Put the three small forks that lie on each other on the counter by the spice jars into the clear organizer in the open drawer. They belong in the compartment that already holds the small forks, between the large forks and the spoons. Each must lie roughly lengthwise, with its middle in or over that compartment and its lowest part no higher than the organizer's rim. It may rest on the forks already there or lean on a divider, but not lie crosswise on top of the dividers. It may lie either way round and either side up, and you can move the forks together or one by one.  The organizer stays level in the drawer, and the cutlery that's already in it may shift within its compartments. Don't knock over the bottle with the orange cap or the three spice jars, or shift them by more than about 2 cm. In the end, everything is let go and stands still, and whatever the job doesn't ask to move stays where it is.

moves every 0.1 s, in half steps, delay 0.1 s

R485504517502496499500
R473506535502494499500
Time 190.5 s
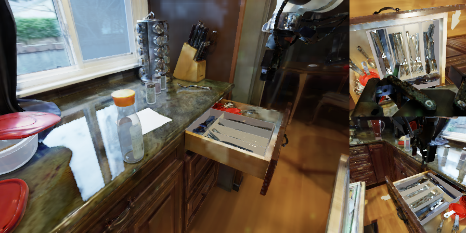C529 R591553405485598486432479429088e655449317

R441514577505486497500
R415520612507478495500
R393526640508474494490
R381534655505472494490
R378538662505470494481
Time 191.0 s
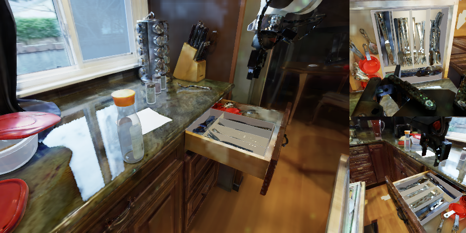C529 R578555420488599490441485421078e643451329

R377538667507470493489
R379536666507470493480
R377532663506470491489
R376530659504470492479
R375530657503470493488
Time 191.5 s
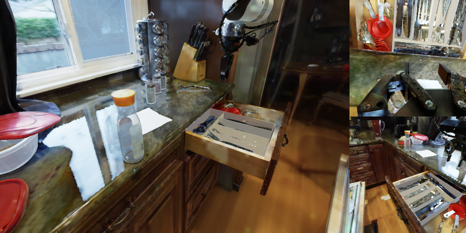C529 R558561448494600496455493411055e619461350

R377534656503468493483
R381536655503470493492
R412532619501478494494
R418538610503480498500
R421542601503478501500
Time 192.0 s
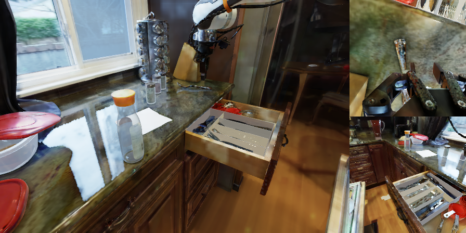C529 R542567468499600498468498405039e604481367

R439546576500482500500
R457552557498488501500
R473538535499494503500
R483520521
R490502510498496504500
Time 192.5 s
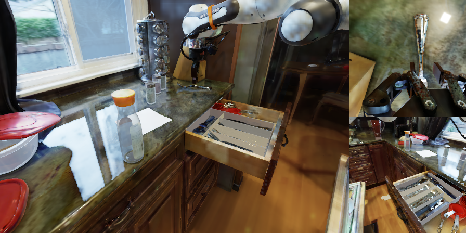C529 R534575479501600500474501403039e598500378

R491494504496496505500
R494494502495496503500
R496498501495498503500
R497502502
R498506501
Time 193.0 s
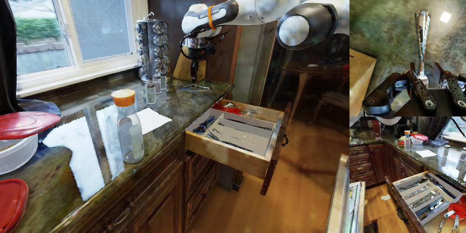C529 R533574480500600500475500403039e598503379

R497506499
hold
hold
R501496497
R502496499
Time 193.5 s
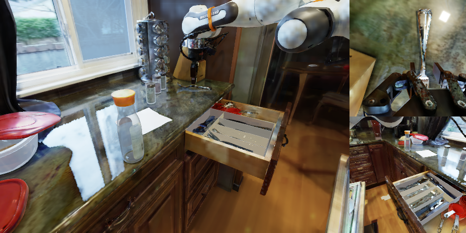C529 R533575480499600499476499403039e599504380

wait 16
R501508497500498500500
R499514496
R498516497500496500500
R494518499500492500500
R491518501503490501500
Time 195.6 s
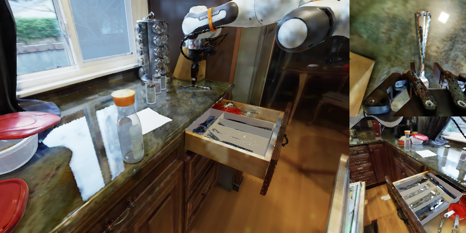C529 R534576479500600498476498403039e599504380

R489518502503490501500
R489522502504492502500
R489524505504494502500
R490524507504494502500
R490522507504496502500
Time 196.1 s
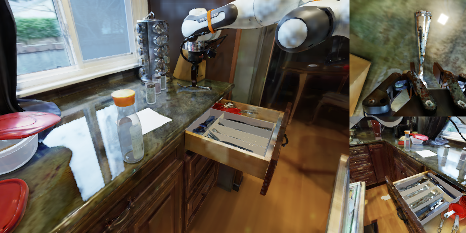C529 R534579478501600497478497402039e598504379

R490522510504496502500
R490522510504496502500
R488526511505496504500
R488528511505496504500
R487528509505496504500
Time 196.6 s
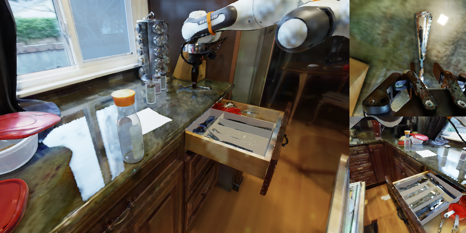C529 R534581478501600497478497402039e598504379

R487528509504494502500
R486528507504494502500
R486528507504494502500
R500500500500500500500
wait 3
R493500505501498502488
R485498510504496502488
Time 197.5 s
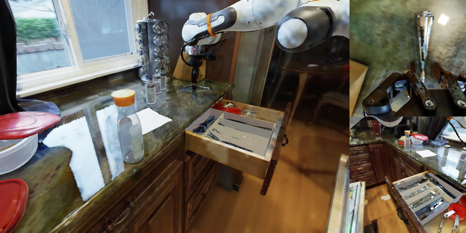C529 R534582478501600497478497402036e598504379

R485498510504496502465
R485500510504496502473
R487500509504496502474
R487500509504496502484
R487500509504496502492
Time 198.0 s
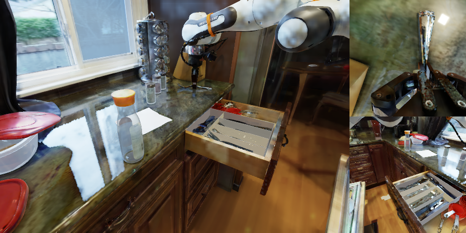C529 R534582478501600497478498402007e598504379

R487500509504496502494
R487500509504496502494
R490500510504496502494
R492502510
R497504509
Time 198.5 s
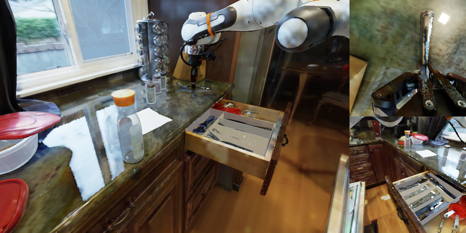C529 R532582479499600498480498402007e598504379

R500504507
R502504506
R503486505
R504470502
R517434479500506500494
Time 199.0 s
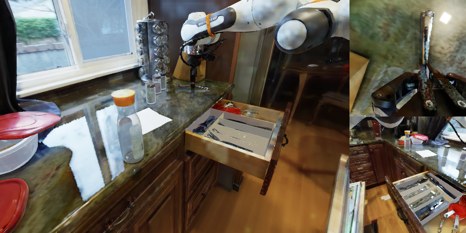C529 R532581480499600500481500402007e598502378

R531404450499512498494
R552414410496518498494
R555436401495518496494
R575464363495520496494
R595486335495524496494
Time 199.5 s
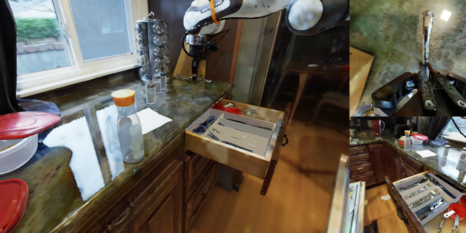C529 R534569474498600501476501403007e601489371

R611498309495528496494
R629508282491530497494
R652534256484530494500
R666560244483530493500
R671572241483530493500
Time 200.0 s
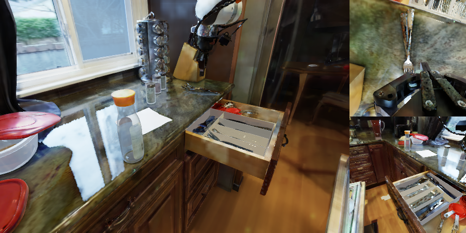C529 R543560453497600506463505407000e610467355

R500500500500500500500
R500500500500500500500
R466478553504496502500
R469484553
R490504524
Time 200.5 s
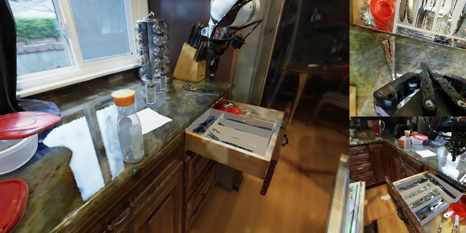C529 R548561444497600507460505408000e617459347

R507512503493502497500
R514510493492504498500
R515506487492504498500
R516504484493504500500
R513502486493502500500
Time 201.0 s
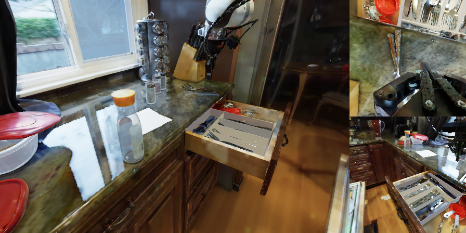C529 R547562447499600507460506408000e614461349

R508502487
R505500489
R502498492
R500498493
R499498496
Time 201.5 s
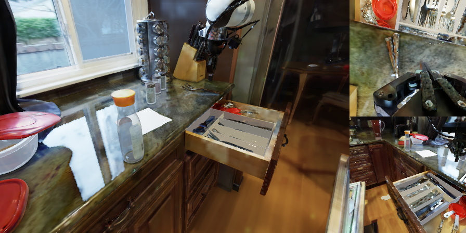C529 R548562446498600505460504409000e615461349

R499498496
R493502515500498500514
R487508534497496499511
R473522577493492497534
R460536622491490497525
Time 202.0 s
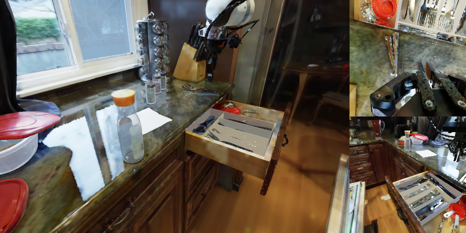C529 R547561447498600503462502408015e613465352

R452558642491490494524
R448578646493490493515
R454582612494492495507
R460576579498496497500
R471550549
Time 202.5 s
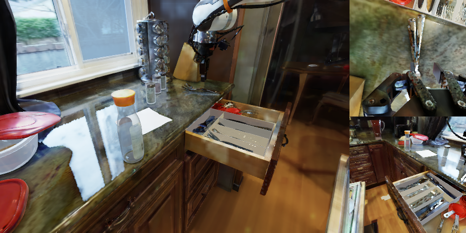C529 R543569465500600498466498406039e604478365

R477526530
R485508520
R489504515
R493506515
R495512513
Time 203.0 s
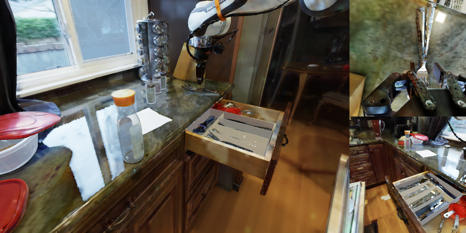C529 R540572469501600498467499406039e601484369

R496514512
R498512508
R498508504
hold
R497496499
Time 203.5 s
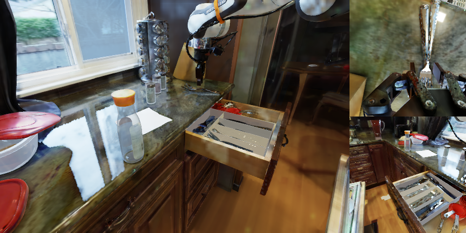C529 R540575470500600498467498406039e601486371

R499494498
R501496497
R503498498
R503500498
R503500498
R503500498
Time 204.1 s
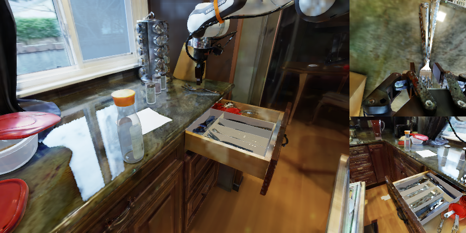C529 R539574470500600498467498406039e601486371

R503500498
R503500498
R503500498
R503500498
R503500498
R503500498
R503500498
R503500498
R505506489500496500500
R507512483500492500500
R506524481503490501500
R505532482504486502500
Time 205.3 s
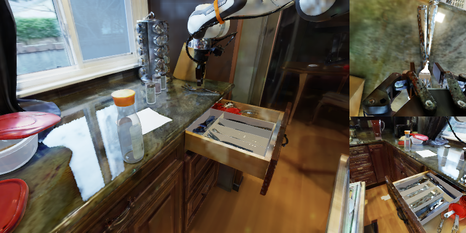C529 R540575469501600497467497406039e601486370

R502536489504488502500
R500536493504490502500
R499526498506492501500
R497516502506492501500
R496508505506494501500
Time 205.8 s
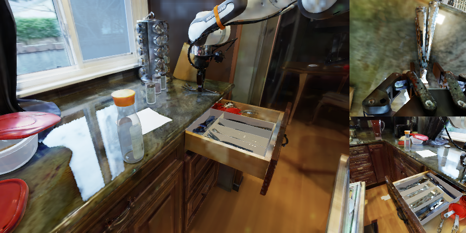C529 R541582467501600497469497405039e601485369

R497502507506494501500
R497500507506494501500
R497500507504494502500
R497500507504494502500
R497500507504494502500
R499500506504494502500
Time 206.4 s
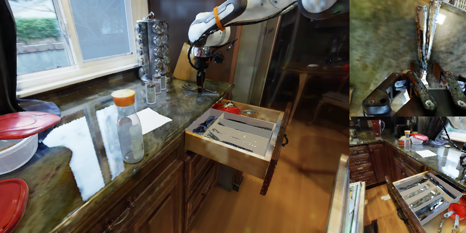C529 R540583467500600498471498404039e601485369

hold
hold
hold
hold
hold
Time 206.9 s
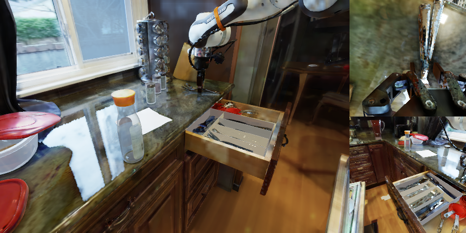C529 R540583467500600499473499404039e601485369

hold
hold
hold
R498498501500502500488
R498498501500502500488
R498498501500502500465
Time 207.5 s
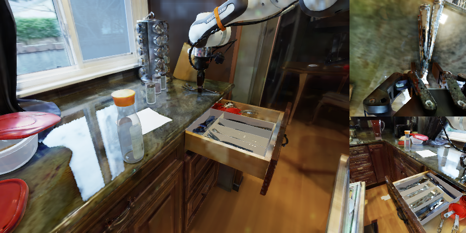C529 R540582467500600499473499404027e601484369

R500500500500502500473
R500500500500502500474
R500500500500500500483
R500500500500500500492
R500500500500500500493
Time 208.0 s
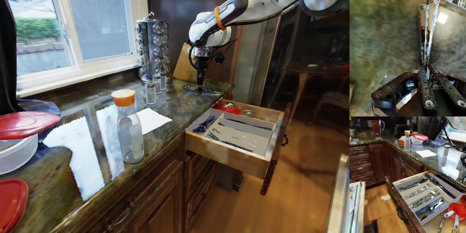C529 R540582467500600499473499404008e601484369

R500500500500500500493
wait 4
R500494500
R500486500
R500474500
R500462500
R501466497
R502474496
R502486496
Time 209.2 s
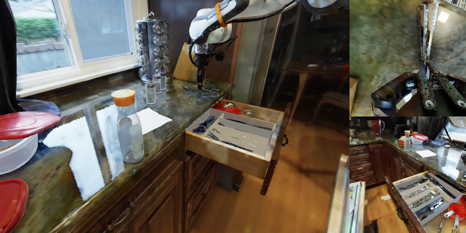C529 R540578468499600500473500404008e602483368

R504492495
R504496495
R504496495
R501496497
R500494500
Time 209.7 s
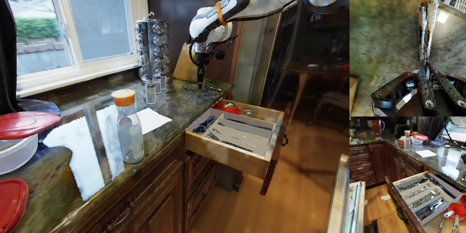C529 R541578467499600499473499404008e602482368

R499494503
R498496504
R498498504
hold
hold
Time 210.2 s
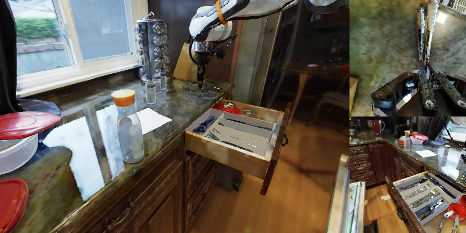C529 R540577467500600499473499404008e602482368

R499504503
R499504503
R499504503
R499504503
R499504503
R499504503
R499504503
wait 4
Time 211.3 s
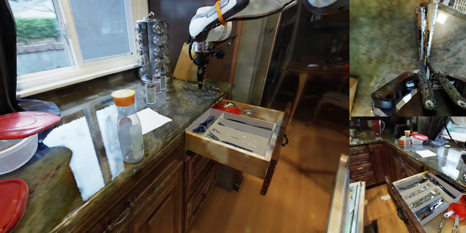C529 R540577467500600499473499404008e602483368

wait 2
R502484499
R502468496
R518450463500504500493
R535436427499508498493
R558446380499512498493
R575462341497516499493
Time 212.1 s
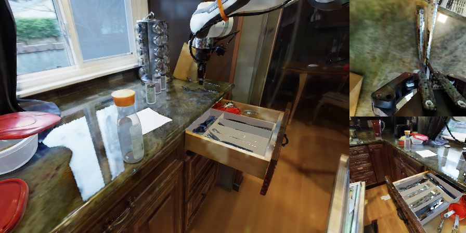C529 R542571465501600500469500405008e605477364

R587480316498516501493
R593492304499516503493
R597498299499516506493
R599500298499516506493
R598504301500518507493
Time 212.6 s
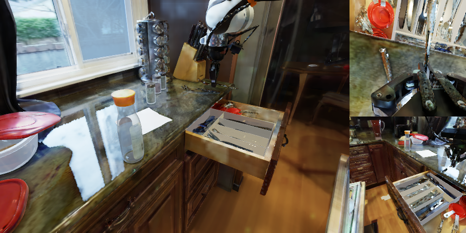C529 R555569438503600498459500409008e617460348

R596506305502518506493
R587540320503516508493
R576572336503516508493
R554614375503512508493
R538644411502510506493
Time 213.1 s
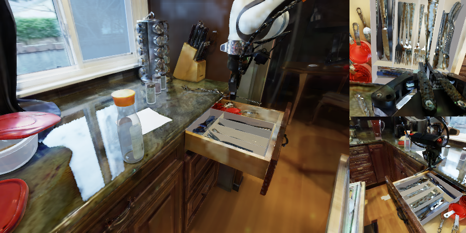C529 R568577411502600498449500414008e631452336

R523650445503506505493
R511646466
R501614477
R495584482
R494546485
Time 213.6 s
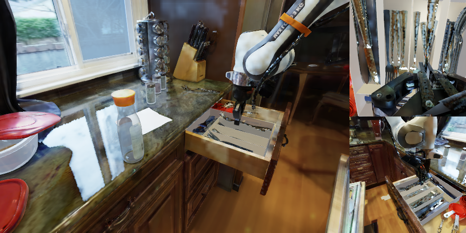C529 R572601406502600500446501416008e625454339

R494520487499498506493
R494502487497498507493
R494496487497498507493
R494496487499498506493
R495498486499498506493
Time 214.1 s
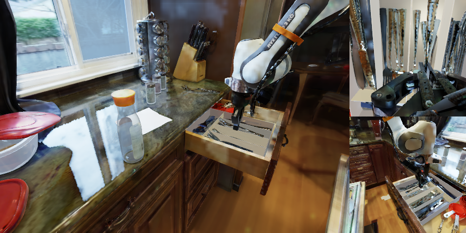C529 R572604406502600500446501416008e621456342

R498498487
R499498488
R503498491
R504496492
R504496492
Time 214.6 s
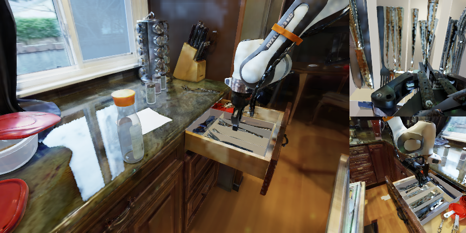C529 R571604405500600499447500415008e621456341

R502494496
R501496497
hold
hold
hold
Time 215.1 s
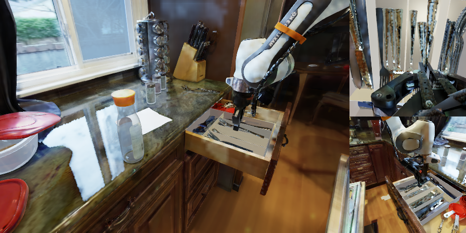C529 R571603404500600499447499415008e622456341

hold
R499520503
R501538504
R501554504
R499568506
R500564507
R498558508
